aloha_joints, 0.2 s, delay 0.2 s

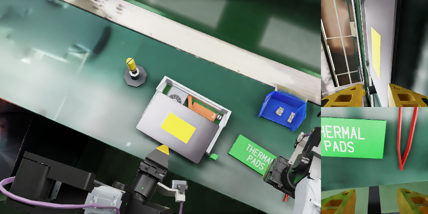R joints -7 79 56 -66 0 -1, 218 -257 103, 0 0 -100, -10 -99 0, 40. L joints -85 91 15 17 -71 34, 175 36 60, 96 -8 -28, -27 6 -96, 23. Camera 57 -7 1064, 22 9 -97, 39 -92 0
[-1.484, 1.596, 0.270, 0.293, -1.239, 0.594, 0.24, -0.122, 1.387, 0.969, -1.152, 0.002, -0.016, 0.43]

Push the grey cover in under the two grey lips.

[-1.493, 1.578, 0.286, 0.244, -1.247, 0.568, 0.25, -0.122, 1.387, 0.969, -1.152, 0.002, -0.016, 0.42]
